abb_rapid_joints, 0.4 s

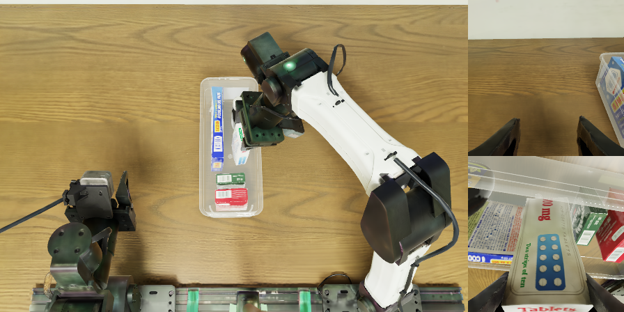R joints 31 112 98 -67 -22 110, 320 11 156, -9 38 -92, -98 -19 2, 49. L joints 0 8 20 -31 0 0, 217 250 212, 95 0 -33, 0 -100 0, 40. Camera 30 35 893, 32 -1 -95, 0 -100 1
T_ROB_R: MoveAbsJ [31.1,112.4,98.3,-67.4,-21.6,110.2], vmax, fine, tool0;
T_ROB_R: g_MoveTo 49.2;
T_ROB_L: MoveAbsJ [-0.4,7.7,20.3,-31.0,0.4,-0.4], vmax, fine, tool0;
T_ROB_L: g_MoveTo 40.4;

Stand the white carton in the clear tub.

T_ROB_R: MoveAbsJ [32.1,111.5,90.6,-59.4,-20.1,111.5], vmax, fine, tool0;
T_ROB_R: g_MoveTo 47.4;
T_ROB_L: g_MoveTo 39.5;
